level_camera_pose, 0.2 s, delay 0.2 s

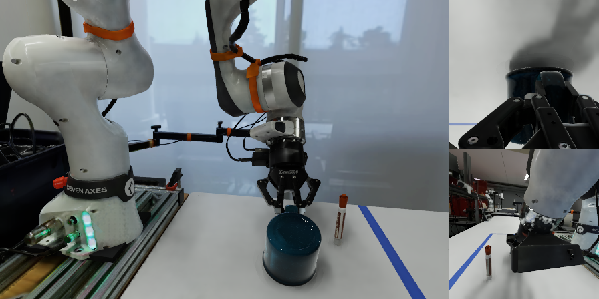R 139 309 528, -1 82 -58, 100 -4 -7, 26. Camera 385, 0 28 96, 100 -1 0
R535577382499582442600496493026

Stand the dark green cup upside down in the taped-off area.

R533584384495581442600500491000
